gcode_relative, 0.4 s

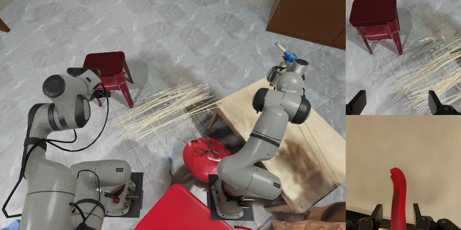R 586 -721 432, -9 -8 -99, 64 -76 0, 47. L 352 364 820, 50 1 -86, 0 -100 -1, 88. Camera -153 1 1594, 46 1 -89, 2 -100 0

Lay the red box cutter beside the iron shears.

T1 G91 G1 X0.1 Y0.1 Z3.1 A-0.2 B0.1 C-0.1 S0.0
